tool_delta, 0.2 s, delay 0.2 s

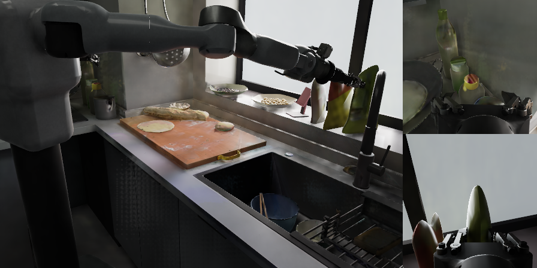R 568 258 1174, 87 34 37, 38 4 -93, 37. L -554 269 1661, -1 59 81, 100 0 1, 87. Camera 553, 0 35 94, 100 0 0

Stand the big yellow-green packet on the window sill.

R495500508500500500463 L500500500500500500501
